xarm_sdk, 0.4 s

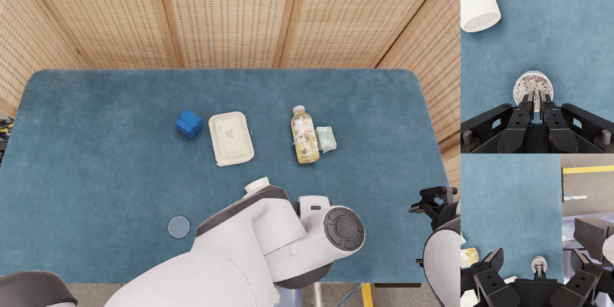R 334 -358 299, -2 0 -100, -100 1 2, 85. L 322 -188 62, 0 0 -100, 8 -100 0, 6. Camera 256 -14 853, 36 3 -93, 8 -100 0
right.set_servo_cartesian([334.2, -358.5, 299.2, 179.0, 0.0, -90.6])
right.set_gripper_position(850)
left.set_servo_cartesian([322.4, -187.9, 61.5, 179.9, 0.1, 4.6])
left.set_gripper_position(64)

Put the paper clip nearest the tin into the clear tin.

right.set_servo_cartesian([334.5, -358.3, 299.1, 179.0, 0.0, -90.6])
left.set_servo_cartesian([320.8, -185.0, 53.9, 179.9, 0.0, 4.6])
left.set_gripper_position(3)
